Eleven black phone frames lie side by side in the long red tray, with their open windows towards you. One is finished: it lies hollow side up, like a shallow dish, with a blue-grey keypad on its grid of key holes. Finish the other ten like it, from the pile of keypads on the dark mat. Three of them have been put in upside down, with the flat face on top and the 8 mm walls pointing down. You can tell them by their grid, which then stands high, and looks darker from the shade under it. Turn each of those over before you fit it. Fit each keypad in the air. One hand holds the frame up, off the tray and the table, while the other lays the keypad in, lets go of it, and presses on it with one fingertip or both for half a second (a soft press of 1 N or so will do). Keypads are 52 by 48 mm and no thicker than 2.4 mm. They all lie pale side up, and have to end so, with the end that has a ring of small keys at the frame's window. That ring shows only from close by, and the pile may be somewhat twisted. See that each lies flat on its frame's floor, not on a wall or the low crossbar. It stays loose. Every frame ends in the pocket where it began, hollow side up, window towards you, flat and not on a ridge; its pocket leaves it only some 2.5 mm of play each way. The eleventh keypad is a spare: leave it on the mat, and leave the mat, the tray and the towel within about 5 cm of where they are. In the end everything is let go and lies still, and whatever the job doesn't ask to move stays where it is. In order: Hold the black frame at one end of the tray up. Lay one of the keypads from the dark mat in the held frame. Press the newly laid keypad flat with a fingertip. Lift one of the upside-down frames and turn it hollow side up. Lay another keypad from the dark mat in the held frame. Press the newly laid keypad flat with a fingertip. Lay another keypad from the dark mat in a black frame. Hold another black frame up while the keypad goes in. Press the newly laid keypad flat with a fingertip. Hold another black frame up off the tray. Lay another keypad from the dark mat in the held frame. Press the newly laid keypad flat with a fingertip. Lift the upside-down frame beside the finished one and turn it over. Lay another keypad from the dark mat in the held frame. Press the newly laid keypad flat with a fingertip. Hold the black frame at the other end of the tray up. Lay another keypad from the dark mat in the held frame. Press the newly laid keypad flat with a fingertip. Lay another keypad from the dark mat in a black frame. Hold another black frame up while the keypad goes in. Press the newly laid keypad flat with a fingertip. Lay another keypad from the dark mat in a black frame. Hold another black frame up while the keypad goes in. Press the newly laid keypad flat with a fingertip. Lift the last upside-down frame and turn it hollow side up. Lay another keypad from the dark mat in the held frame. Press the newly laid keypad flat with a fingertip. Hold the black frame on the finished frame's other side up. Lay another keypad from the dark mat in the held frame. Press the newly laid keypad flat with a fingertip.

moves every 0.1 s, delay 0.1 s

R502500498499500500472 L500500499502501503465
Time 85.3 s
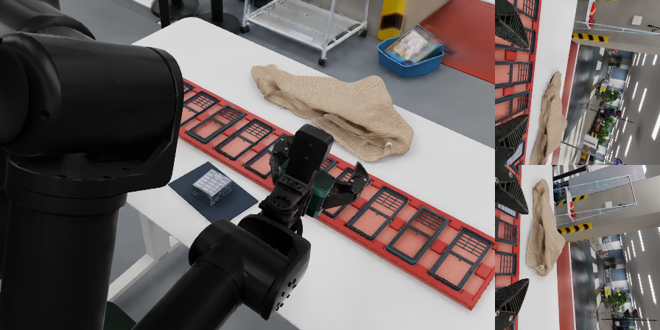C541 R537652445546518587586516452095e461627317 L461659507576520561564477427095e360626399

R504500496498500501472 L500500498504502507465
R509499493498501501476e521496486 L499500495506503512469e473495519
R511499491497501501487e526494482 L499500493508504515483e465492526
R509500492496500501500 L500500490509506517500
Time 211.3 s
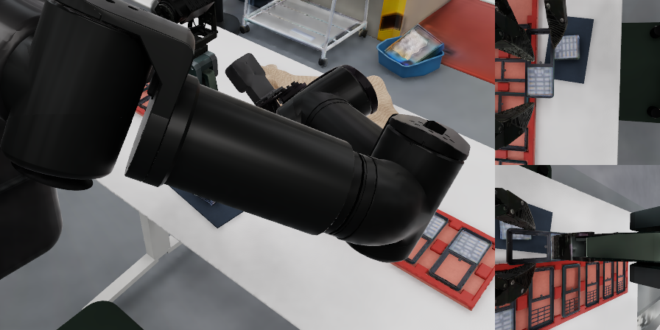C541 R485671460446571545565500576054e535591353 L475666468501600500422500563066e411545489

R503500499499504500490 L497500505501496500500
R506500499497507499490 L494501510501493499500
R509499498494511498490 L486502518502487498500
R512498499493515497490 L482502524503483497500
R513496500494516496490 L480502525503482497500
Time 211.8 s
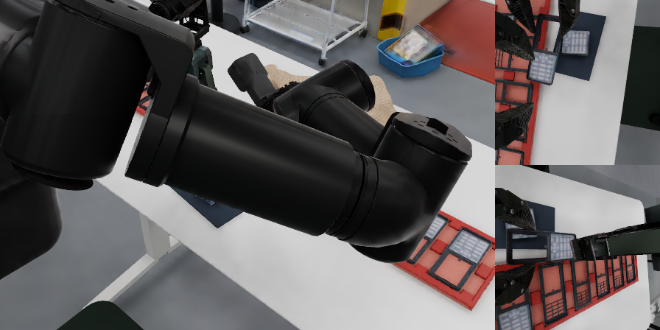C541 R490672459457577548577503564054e536591352 L471666475504600504413501548066e405545491

R513497500494516497490 L481502524503482497500
R512498499495517497490 L481503524502482495500
R512498500496517497490 L481503524502482494500e464509507
R510498499496517498490 L481503524502482494500e463511506
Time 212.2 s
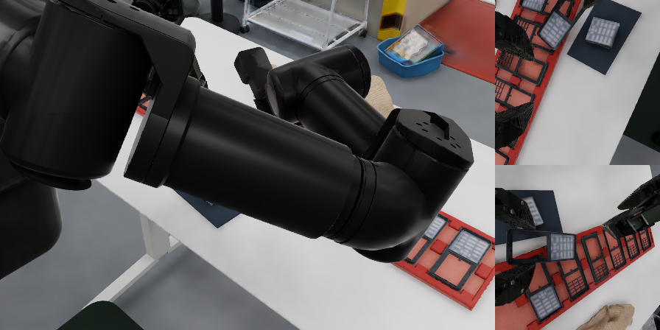C541 R497672459474583550591503542054e535592352 L465667486509599510403507524066e393546494

R511498499497517498490 L481503521501483493500
R511498499498517498490 L482503522502483493500
R512499499499518498490 L481504523502483493500
R512500499500518499490 L482504522502483493500
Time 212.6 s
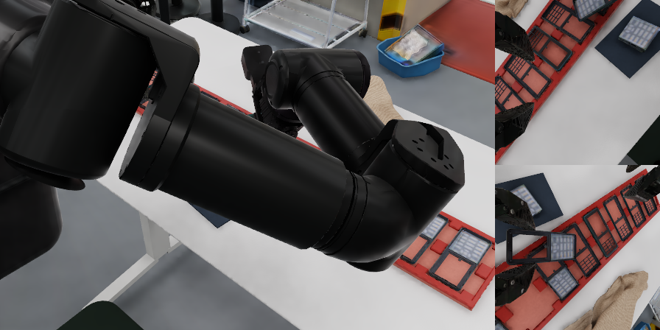C541 R503672458492585552599500517054e533596352 L459667497517597517402517500066e379550495

R512501498500518499490 L480505522501483493500
R513501499501519498490 L480504522500483494500
R512502499502519498490 L479504524500482495500
R511504498503518499490 L481504524499481496500
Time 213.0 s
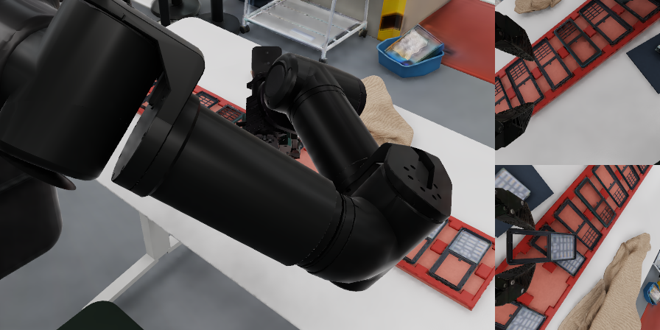C541 R510672458510584553599496489054e529602349 L452668508521595523407527475066e369554494

R510505498503517499490 L481504524497481497500
R511506497504517499490 L481503526497482496500e479513495
R510506498505517499490 L481503528497482495500e478513494
R512508497506517498490 L480504526497481494500
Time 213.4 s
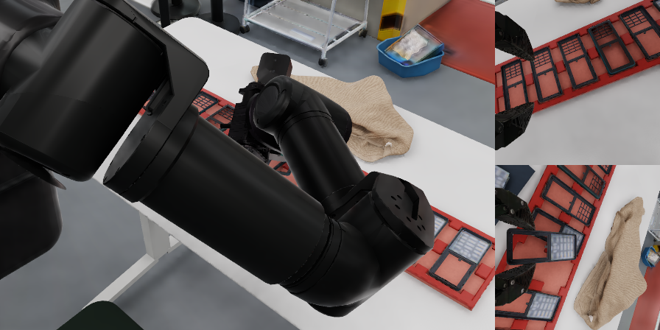C541 R516674457526580554593495463054e525607345 L444668518521595525419531451066e361558492

R509508498506515499490 L483503524499483494500
R504506497503510500490 L488503515499490496500
R505505499503508499490 L490503511499492497500
R507504500505508499490 L491502512499491497500
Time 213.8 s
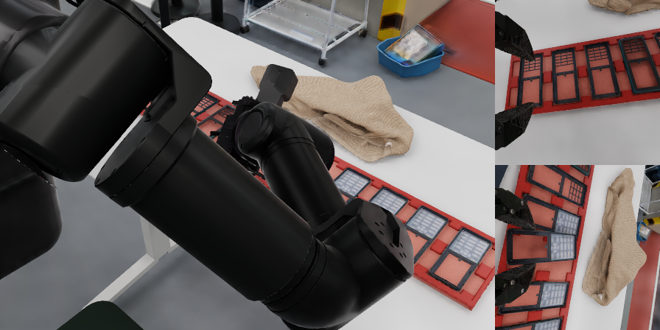C541 R520676457537576554585496447054e521612342 L440669526523593527431535437066e356560490

R505507498504507500490 L490502512499492497500
R504505498503506499490 L492502510500494497500
R504503499502505499490 L493503507500495498500
R500503500 L496502503500497499500
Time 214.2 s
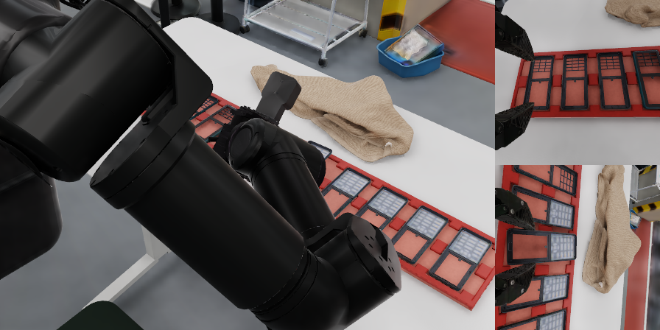C541 R522677456542573554580498440054e518614341 L437669530524593529439538430066e353561489

R501503500501503500490 L496502503500497499500
R503503500502504500490 L495502504499496499500
R503505499502504500490 L493502505499495499500
R503504500502504499490 L494502507500496498500
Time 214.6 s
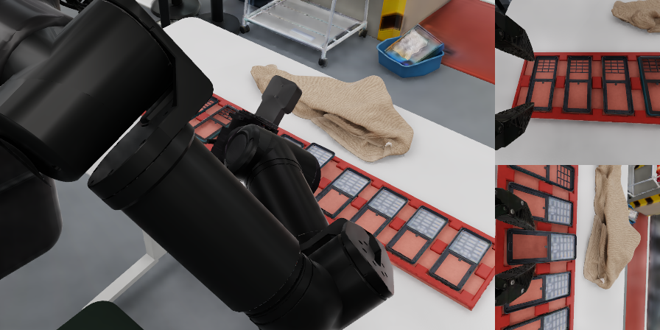C541 R524679456545572553577499436054e517615340 L436669532525592530444539427066e353561489

R501503500 L495502503
R499502500 L497502500
L499502499
L499502498
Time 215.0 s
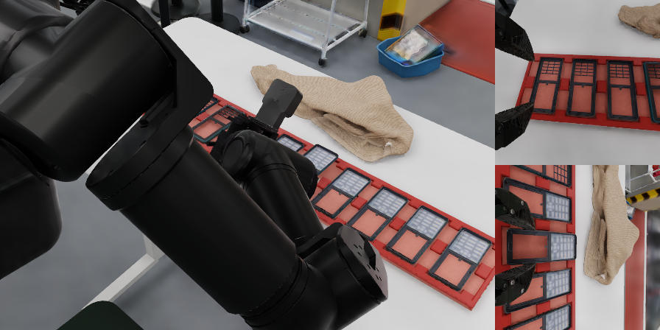C541 R524679456547571553575499434054e515616340 L435669533526592531445540426066e352562488

L499502498
L499502498
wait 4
R499503500 L500500500500497499500
R499506500 L500500500499495498500
R499509499 L501500500499493497500
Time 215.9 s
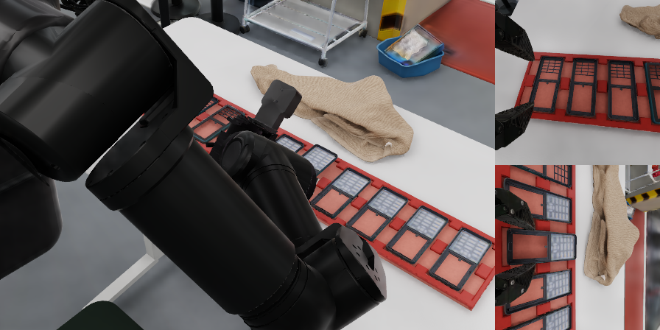C541 R524680456547571553575499434054e515617340 L434670533525592531448540424066e352562488

R499510499 L501499501499491495500
R499508499 L501500499499491495500
R499504499 L500500500499490495500
R500501500 L500500499499490495500
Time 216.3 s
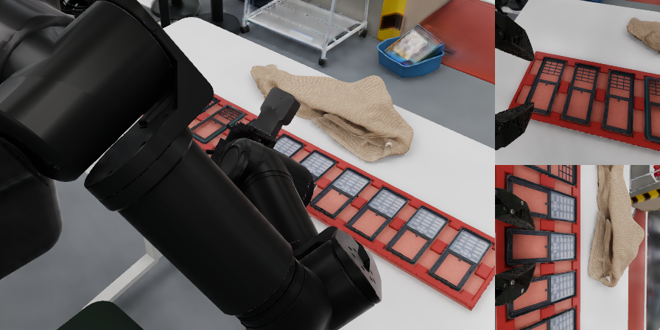C541 R524683456547571553575499434054e514617340 L435669533527590534462542418066e351563488

L500499500499491494500
R500500500500499500514 L500500500498491494500
R500499500500499500514 L500500500498490494500
R501493499500500500512 L500499501499490495500
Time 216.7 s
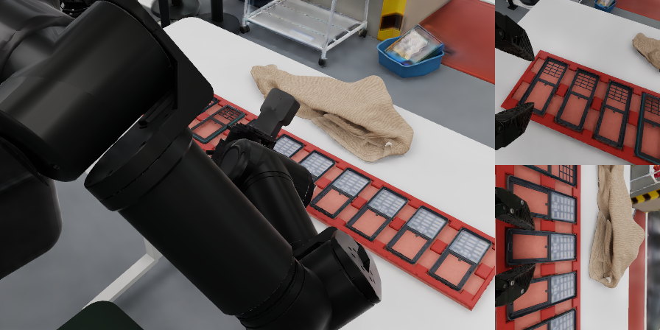C541 R523684456546571553576499435061e514617340 L435669533530588536478543413066e350564487

R501487500501500500506 L499499501499490495500
R501482501500499500500 L500500501498491494500
R500481501498498500500 L499500501498491494500
R495485502494494498500 L499500502499490494500
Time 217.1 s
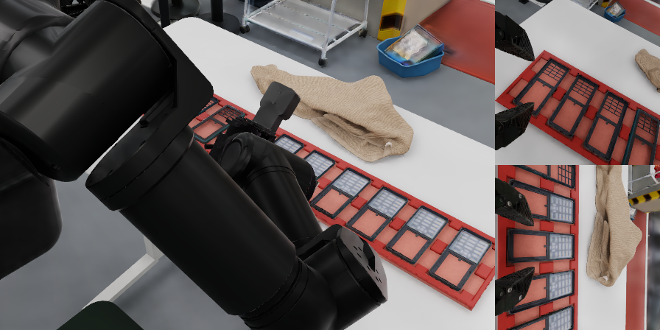C541 R523678455545572553577499436067e516615341 L435669533532587538493542410066e349564487

R490492500490490497500 L500500501498490494500
R485496500488487497500 L500501501498491494500
R485497501487486497500 L499501502498491494500
R486497501487485497500 L499502501498491494500
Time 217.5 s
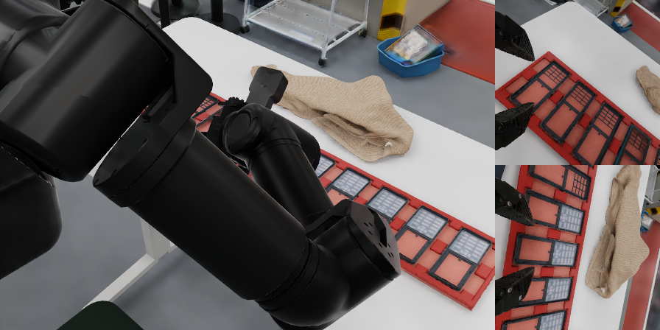C541 R517677454540579546586485451067e520612347 L435669533534585541509540409066e347565486

R486497501487485497500 L499501502498490493500
R486498500487485498500 L500502501498490493500
R485499500488485498500 L499502501498491494500
R487498500490484498500 L499503500498491494500
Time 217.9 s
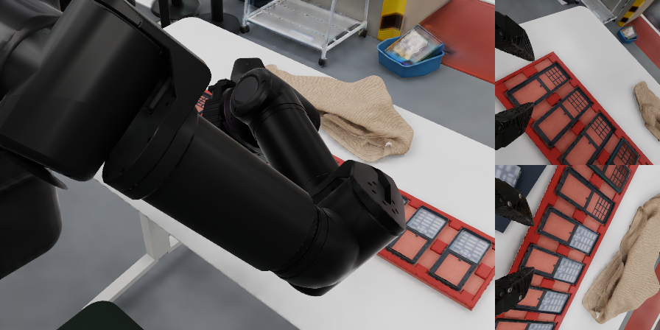C541 R511677453534586539593475475067e523609357 L435670534537582543525536410066e346566485

R484499499491483499500 L499503502498491493500
R485499499494482501500 L499504501498491493500
R483499499497481502500 L498504501498491494500
R486498498497481501500 L498504500497491494500
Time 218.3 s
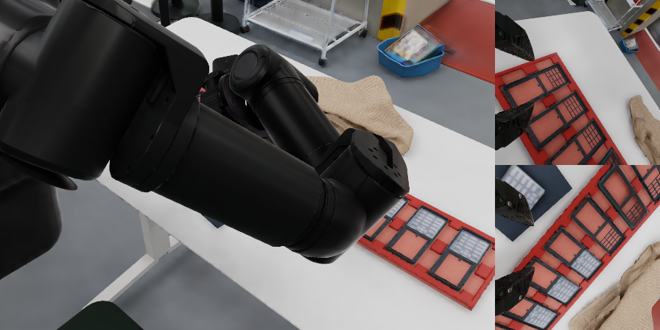C541 R504677453523590538597474503067e525604363 L435671534539580546540530413066e344567484

R485499498496480501500 L498504501497491493500
R486499499496480501500 L498505501498491493500
R485499499496481501500 L497506500498491493500
R485499498495481500500e512473518 L498507500497492493500
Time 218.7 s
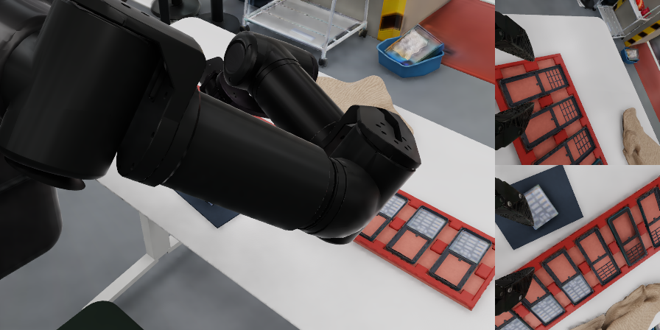C541 R497678452509592537592478531067e528598368 L435672534541577548553523418066e343568483

R484499498494481500500e511469522 L497507501497492494500
R489499498491483498500 L497507501497491494500
R489501497488484497500 L498507500497491493500
R489500499487485497500 L499507499497492493500
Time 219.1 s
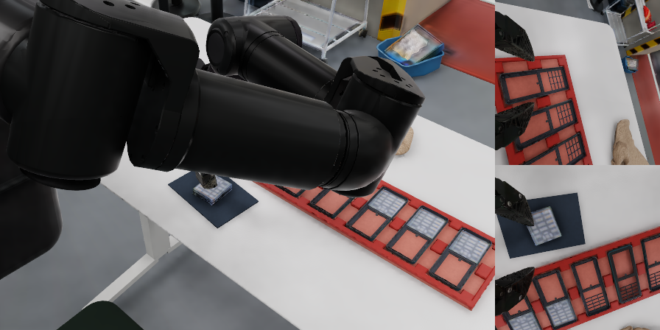C541 R490678450501597526581484556067e529588378 L434674535543575551565514425066e343569483

R491500499488487498500e492465540 L499507499497493494500
R496500500492491498500e495468528 L500505500498496496500
R502500499494493497500 L500505500499496496500
R497501498493492499500 L501504500499496496500
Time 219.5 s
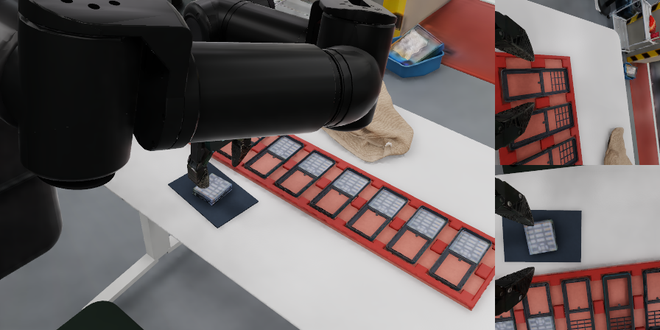C541 R486679449501599513572491569067e526579390 L435676535545573552571506430066e343571482

R494500499493491499500 L499506499498496496500
R498500500495493498500 L499504500498496497500e498506498
R497501500495494499500e490481517 L499504499498497497500
R496501499494493500500e489480518 L500503501499496496500
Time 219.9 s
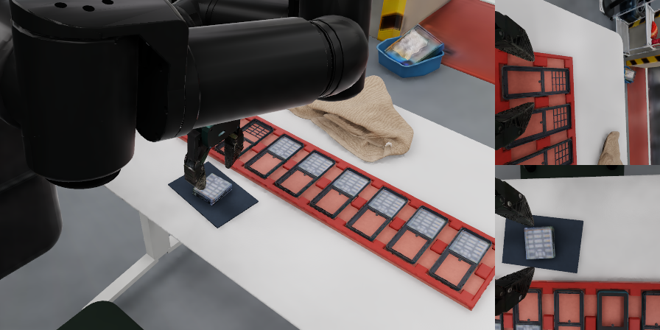C541 R483679449499600504564497577067e522574396 L435677534546572553575501434066e343572482

R501499499496496499500 L498503501499497498500
R503500500
hold
hold
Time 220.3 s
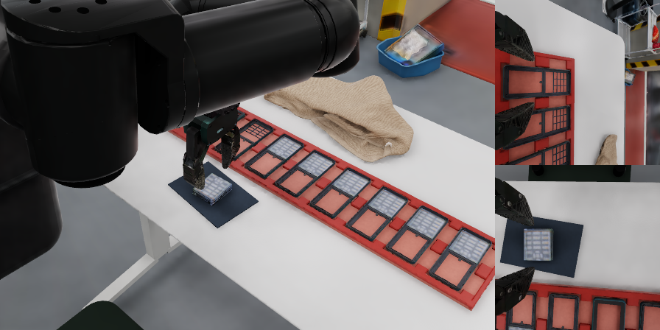C541 R483679449500600501561499579067e520570400 L434678534545572553576499436066e343573482

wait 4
R499503499 L501503500
R498506498 L501506500
R497508498 L499512498
R497509499 L498517498
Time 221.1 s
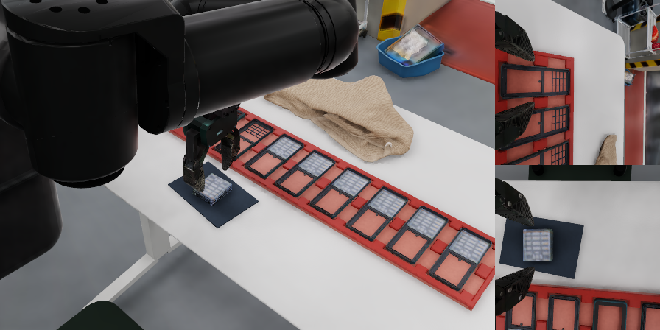C541 R483681448500600501561499579067e520571400 L434680535546571554577499436066e344574482

R498506500 L498513497
R499503500 L499507498
L499503499
L500502499
